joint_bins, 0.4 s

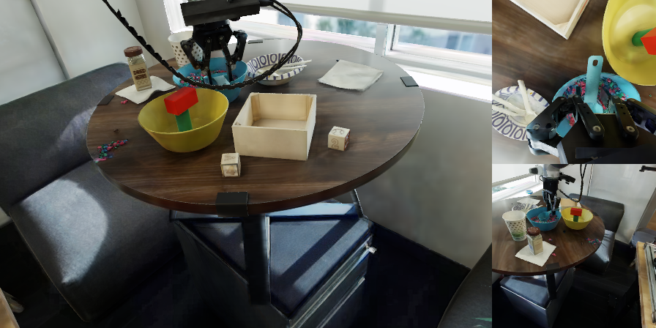R joints -4 25 4 -99 -2 126 -61, 664 -8 68, 0 1 -100, -87 49 0, 41. Camera 227 -580 371, 51 61 -61, 71 -70 -11

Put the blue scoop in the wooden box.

128 127 128 127 129 128 127 2
